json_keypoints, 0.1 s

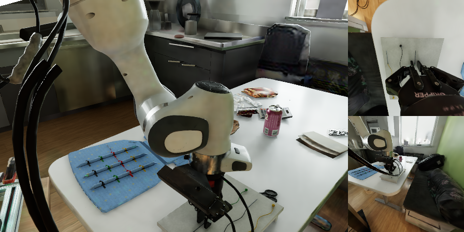R 514 -92 59, 0 -1 -100, -37 93 -1, 20. Camera 277 -510 572, 32 84 -44, 93 -36 0
{"arm": {"points": [514.7, -91.6, 179.1, 521.8, -111.1, 59.2, 507.0, -73.9, 58.9]}}

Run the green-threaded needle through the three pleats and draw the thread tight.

{"arm": {"points": [515.0, -91.7, 178.7, 521.0, -108.0, 58.8, 508.7, -77.1, 58.6]}}
